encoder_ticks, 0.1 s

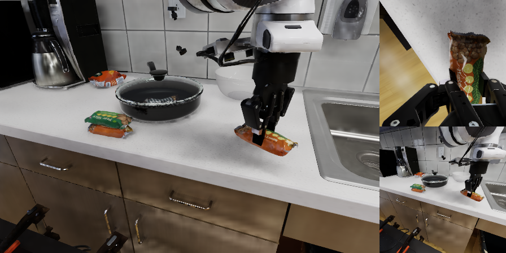R joints -6 12 -33 -127 9 137 73, 421 -343 67, 0 0 -100, 86 -51 0, 30. Camera 9 -336 293, 83 30 -47, 33 -94 -2
1979,2181,1669,598,2149,3602,2877,30

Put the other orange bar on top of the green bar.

1980,2177,1669,597,2146,3600,2880,0
